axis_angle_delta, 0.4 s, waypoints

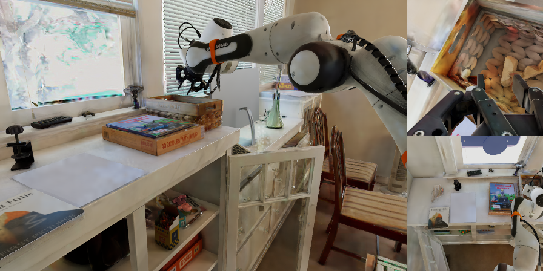R 857 -331 171, 67 -24 -70, -72 -44 -54, 40. Camera 146 558 303, 54 -79 -29, -82 -57 0

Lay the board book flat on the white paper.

position: -9.0 16.4 -0.9; rotation: -0.31 0.04 -0.95 8.3
